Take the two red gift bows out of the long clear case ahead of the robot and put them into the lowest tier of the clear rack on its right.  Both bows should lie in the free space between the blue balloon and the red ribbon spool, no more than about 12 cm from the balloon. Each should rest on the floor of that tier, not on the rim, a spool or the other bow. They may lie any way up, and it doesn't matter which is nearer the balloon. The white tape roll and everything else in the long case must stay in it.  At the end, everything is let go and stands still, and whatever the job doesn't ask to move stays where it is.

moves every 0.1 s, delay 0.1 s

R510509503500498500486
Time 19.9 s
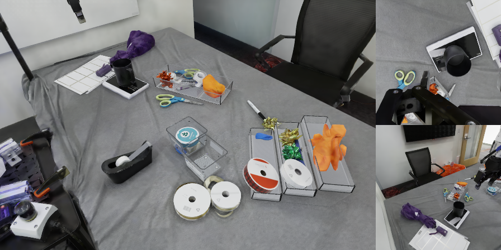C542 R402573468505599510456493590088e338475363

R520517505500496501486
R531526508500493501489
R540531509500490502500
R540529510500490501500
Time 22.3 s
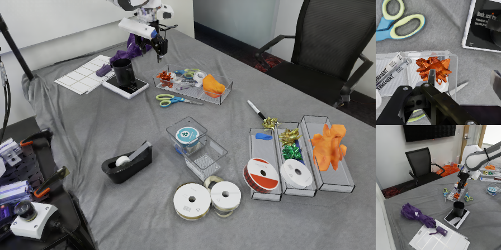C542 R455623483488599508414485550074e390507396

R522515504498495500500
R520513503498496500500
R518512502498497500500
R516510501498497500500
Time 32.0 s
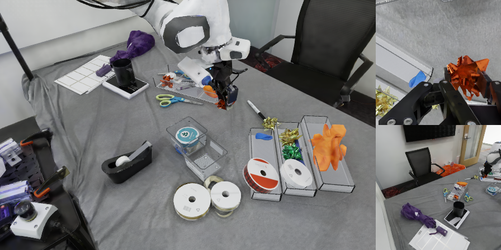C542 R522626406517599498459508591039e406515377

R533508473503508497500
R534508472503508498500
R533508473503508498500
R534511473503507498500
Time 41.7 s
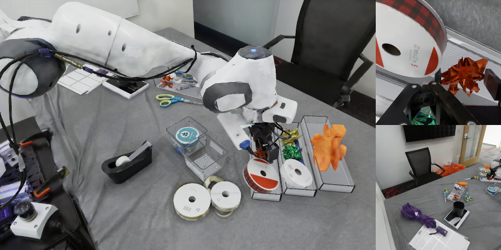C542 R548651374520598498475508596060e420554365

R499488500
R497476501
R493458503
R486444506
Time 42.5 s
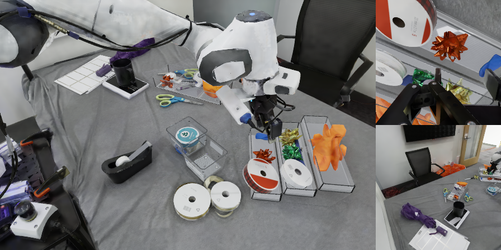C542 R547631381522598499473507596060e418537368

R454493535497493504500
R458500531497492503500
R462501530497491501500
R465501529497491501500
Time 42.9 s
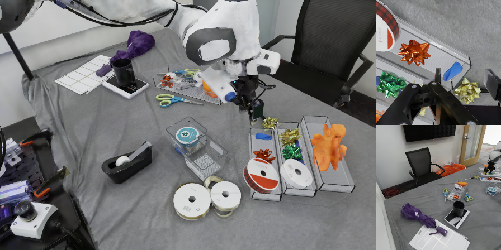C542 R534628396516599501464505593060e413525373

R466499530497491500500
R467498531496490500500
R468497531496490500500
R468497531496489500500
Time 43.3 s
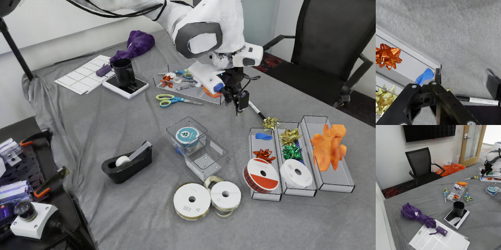C542 R525628407513599502456505590060e409520377

R469498531497489500500
R470498530497489500500
R471498530497489500500
R471498531497489500500
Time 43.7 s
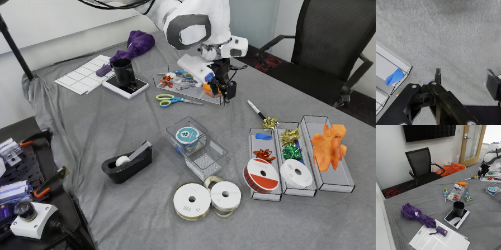C542 R517628418511599502448504585060e407517380

R472498530497489500500
R471498530497489500500
R471498530496488500500
R471498529496488500500
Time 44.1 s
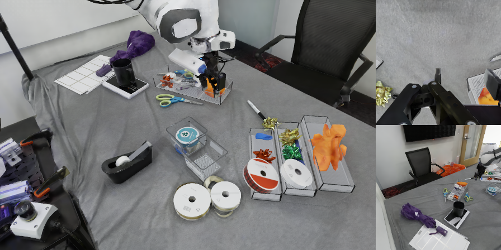C542 R509628430509600503439503579060e404515383

R471498530496489501500
R471498530496489501500
R472497529496489501500
R472497529497489501500
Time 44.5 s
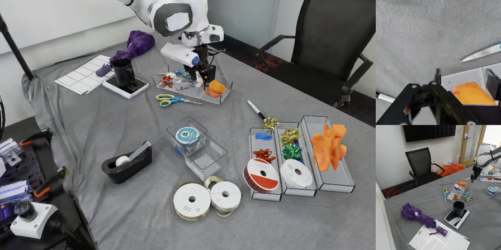C542 R501628442506600503430502572060e402514386

R472497529497489501500
R473498529497489500500
R474498529496490500500
R474498530496490500500
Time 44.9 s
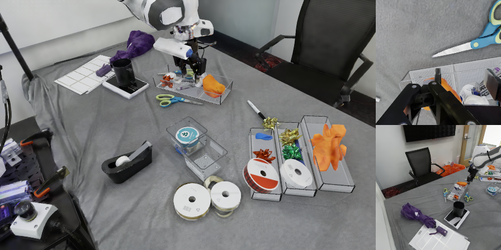C542 R491628456502600504422499563060e400514390

R475498530496491500500
R477498531497491499500
R479499532497491499500
R481499532497492499500
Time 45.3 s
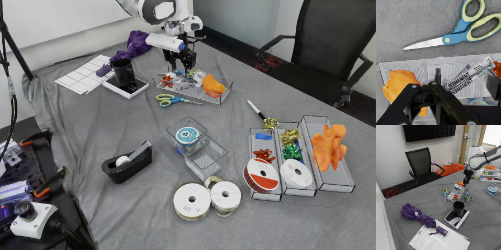C542 R481628467500600503417498556060e397514394

R482504533497493499500
R483508534497493499500
R486512532497494499500
R493513523497496498500
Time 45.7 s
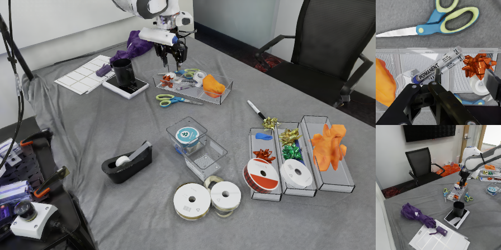C542 R473628476498600502413497550060e396514398

R497515519498499497500
R500515515498500497500
R501515514498501497500
R502514514498502497500
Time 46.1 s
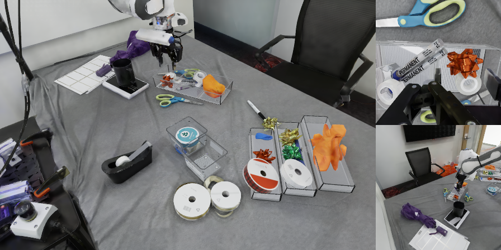C542 R468631482497600502411496546060e395517401

R503512513498503496500
R504511511498503496500
R504510509498503496500
R505509509498503496500
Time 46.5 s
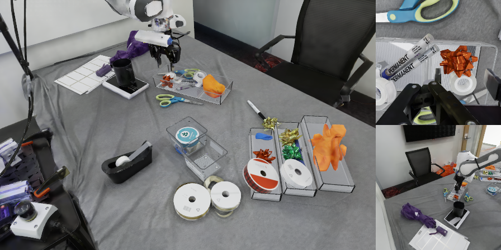C542 R466634485496600501411496546060e395519403

R505509508498503496500
R505509508498503496500
R507508506498503496500
R508506504498503496500
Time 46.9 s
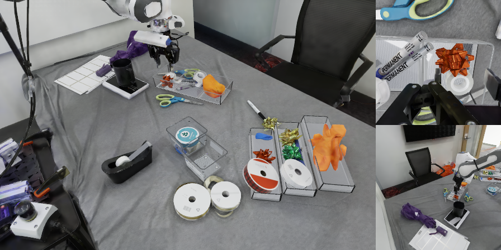C542 R465635487496600501411496546060e395520404

R509505503499502496500
R509504502498502496500
R509504501498502496500
R509504501498502496500
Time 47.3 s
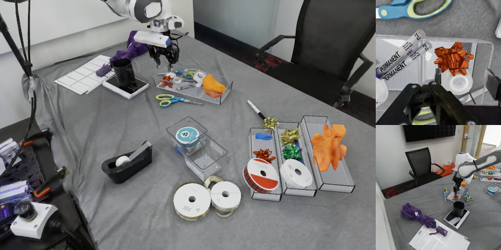C542 R465635488497600501411497546060e395521405

R507504502499502497500
R505504502
R503502502
R502501501
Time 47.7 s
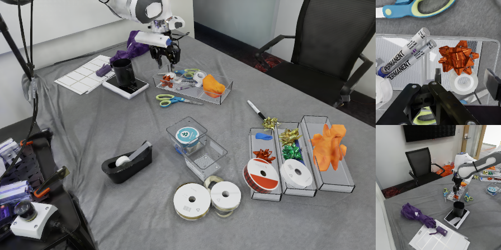C542 R467636488499600500412499548060e395522405

hold
hold
hold
hold
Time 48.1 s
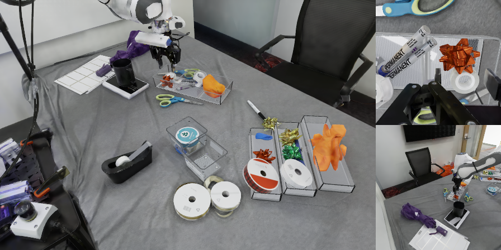C542 R467636488500600500412500548060e395523405

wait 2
R498513497500500500507
R497523495500500500507
R496531494
R497525494
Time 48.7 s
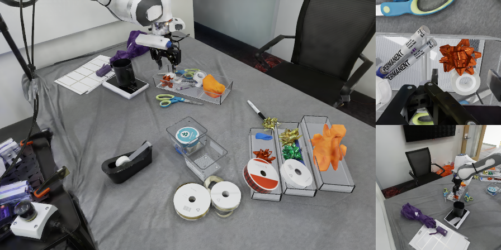C542 R467641488500600500412500548067e396524406

R498522495
R498517497
R499514498
R499513498
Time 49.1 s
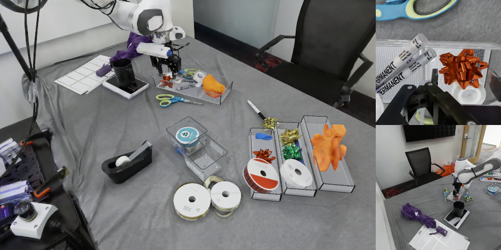C542 R466647487499600500412499548067e397527406

R500512498
R500511499
R500510499
R501510499
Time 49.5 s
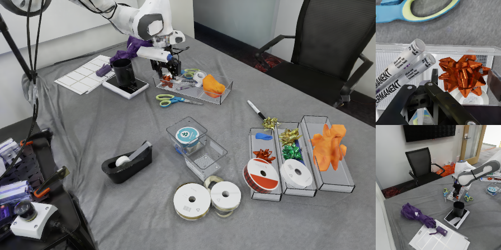C542 R466650487499600500412499548067e397529407

R501509500
R501506500
R502503501
R502501501
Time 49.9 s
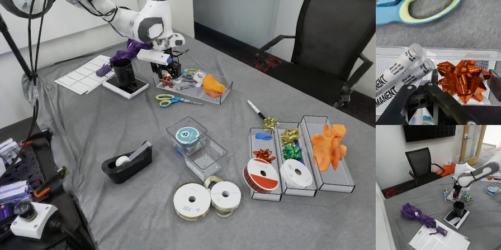C542 R465653487499600500412499548067e397530407

R502500501
R502500501
R502500500
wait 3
R500501500500500500473
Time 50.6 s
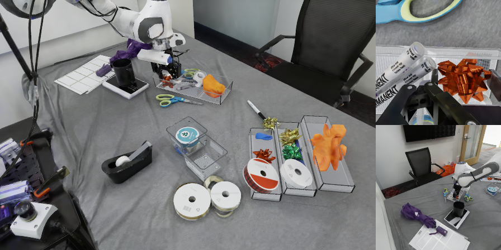C542 R466653487500600500412500548067e397530407

R500500500500500500473
R500500500500500500476
R500500500500500500486
R499500500500500500495
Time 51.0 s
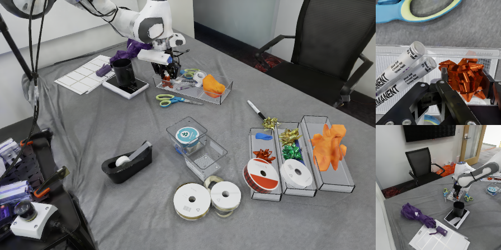C542 R466653487500600500412500548042e397531407

hold
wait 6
R500488499
R500475499
R500455498
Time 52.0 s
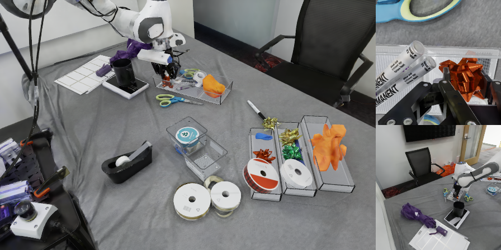C542 R466652487500600500412500548040e397530407

R500437496
R506430483499504501500
R511430471500508500500
R516449460500511500500
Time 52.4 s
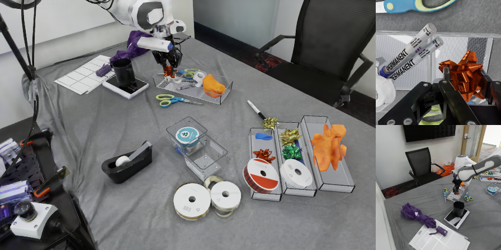C542 R471635487504600501414503550040e396523404

R518469452501512501500
R517484452501513502500
R517493454502513501500
R518495458503514500500
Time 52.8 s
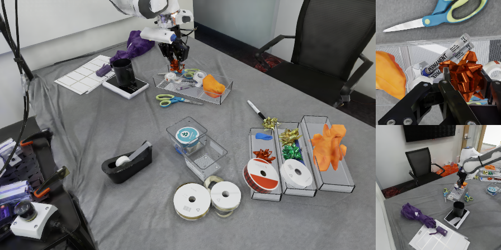C542 R481628474506600500421505561040e396516399

R518496461504514500500
R518495462504515500500
R519494462505516499500
R519493463505516499500
